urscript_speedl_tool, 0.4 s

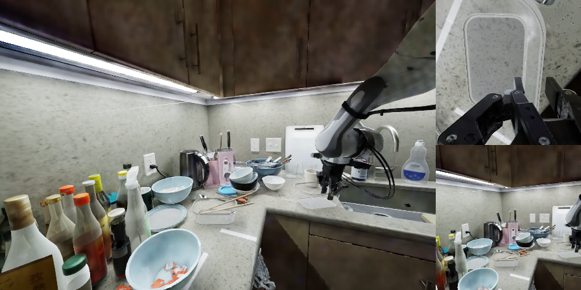R 470 342 620, -2 99 16, 13 16 -98, 32. Camera 571, -1 15 99, 100 5 0

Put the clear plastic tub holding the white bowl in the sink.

speedl(in_tool([0.000, -0.001, 0.001, 0.01, 0.00, 0.00]), a=5)
rq_move(255)
